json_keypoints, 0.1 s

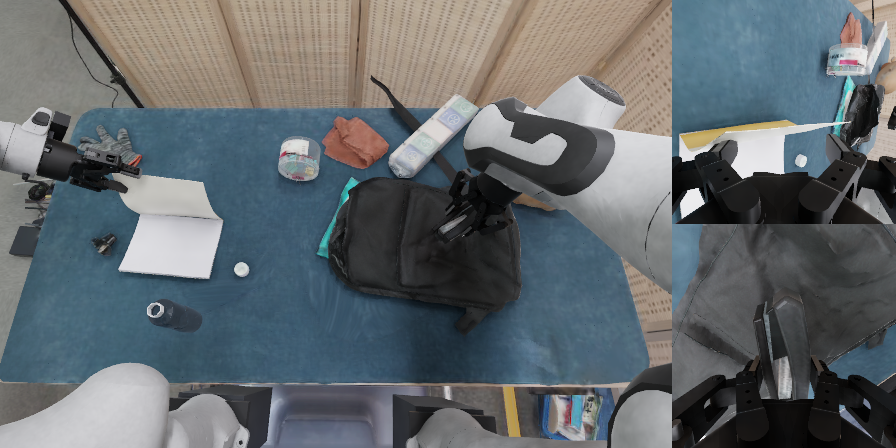R 430 -252 154, -19 28 -94, -83 -55 0, 43. L 489 451 148, 7 -71 -70, 5 -70 71, 85. Camera 138 -18 841, 37 3 -93, 5 -100 -1
{"right": {"points": [452.3, -286.4, 267.0, 455.8, -234.9, 154.2, 403.3, -269.6, 154.3]}, "left": {"points": [481.6, 535.9, 232.3, 492.3, 413.9, 185.9, 486.7, 487.1, 110.9]}}

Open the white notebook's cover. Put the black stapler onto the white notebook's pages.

{"right": {"points": [452.1, -286.3, 267.3, 439.1, -245.8, 154.5, 419.9, -258.6, 154.5]}, "left": {"points": [487.6, 537.4, 232.9, 497.7, 415.6, 186.0, 492.0, 489.1, 111.2]}}
